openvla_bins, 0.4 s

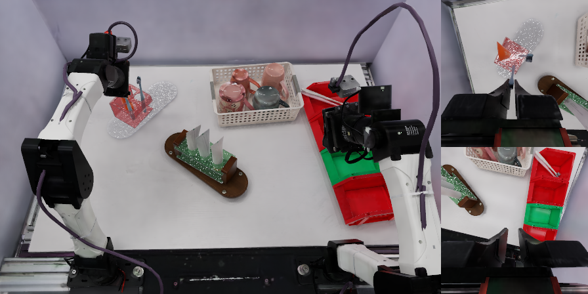R 269 -18 800, -17 -14 97, 96 -24 14, 24. L -289 -162 980, -2 -12 99, 100 7 3, 11. Camera 946, 0 -52 -86

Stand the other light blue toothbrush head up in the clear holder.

128 128 128 128 128 128 64 129 129 129 128 128 128 0
